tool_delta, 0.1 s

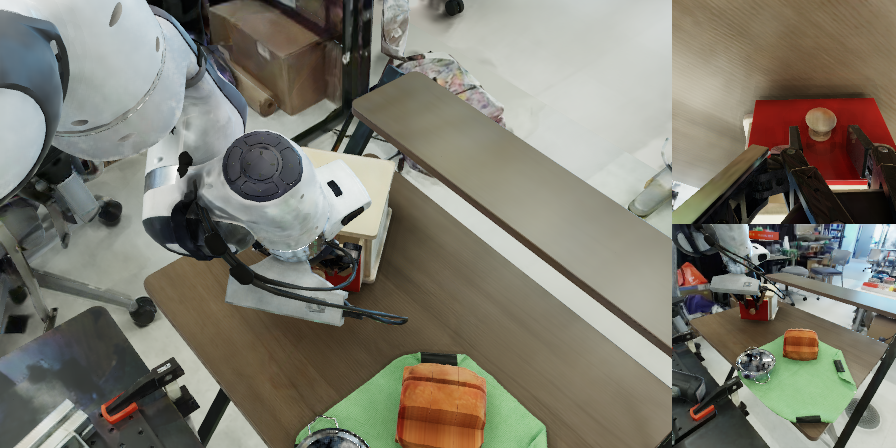R -26 741 594, 12 91 40, -97 3 24, 38. Camera 817, 0 74 67, 100 0 0

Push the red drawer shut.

R477498513498499502501
